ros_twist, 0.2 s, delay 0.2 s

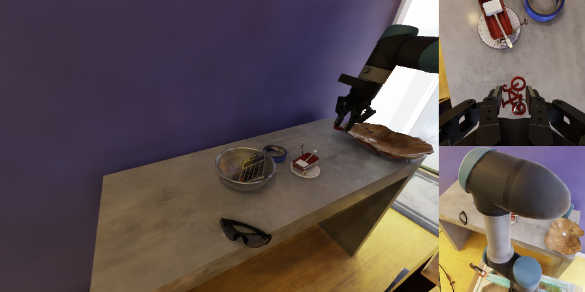R 444 83 153, 9 21 -97, 97 -23 4, 31. Camera 120 759 452, 75 -39 -54, -47 -88 -2

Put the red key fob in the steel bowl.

twist: {linear: {x: 0.055, y: 0.251, z: 0.001}, angular: {x: 0.15, y: -0.04, z: -0.31}}
gripper: {position: 0.021}
